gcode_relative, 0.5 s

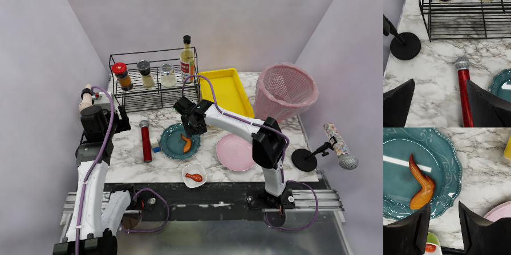R 290 25 86, 34 9 -94, 31 -95 3, 43. L 285 343 230, 89 11 -44, 13 -99 0, 72. Camera -113 44 852, 49 -1 -87, -1 -100 0

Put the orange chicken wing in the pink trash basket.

T1 G91 G1 X-6.0 Y13.8 Z-8.7 A0.2 B0.6 C0.7 S43.0
T2 G91 G1 X0.0 Y0.0 Z0.0 A0.0 B0.0 C0.0 S73.1
